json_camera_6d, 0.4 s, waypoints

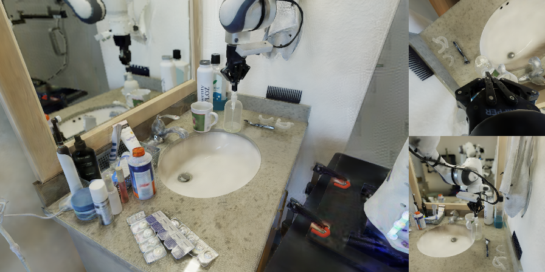R 119 -190 924, 1 85 52, -85 29 -45, 0. Camera 496, 0 -86 -51
{"arm": {"position": [0.119, -0.190, 0.924], "rotation": [0.533, 0.437, -0.725, -0.846, 0.287, -0.449], "gripper": 0.000}}

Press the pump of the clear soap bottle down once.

{"arm": {"position": [0.126, -0.150, 0.940], "rotation": [0.538, 0.430, -0.725, -0.843, 0.275, -0.462], "gripper": 0.000}}
